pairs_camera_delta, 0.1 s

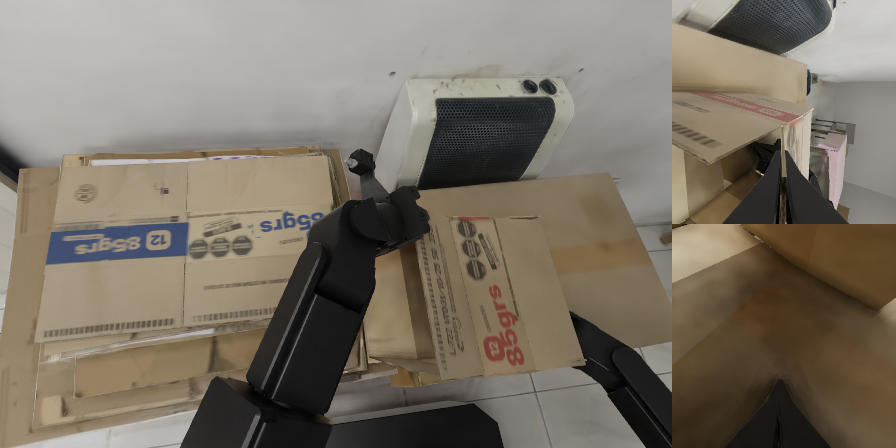R 305 152 760, -67 -32 67, 67 -66 35, 0. L 127 -11 557, 69 -13 71, 63 -37 -68, 2. Camera 733, 11 -39 -92

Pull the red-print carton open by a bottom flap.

R: position x=+2 y=+2 z=+4 rotation rx=-0.8 ry=+0.5 rz=+0.2 | L: position x=+2 y=-4 z=-7 rotation rx=+0.6 ry=+0.1 rz=+0.0 grip=-2
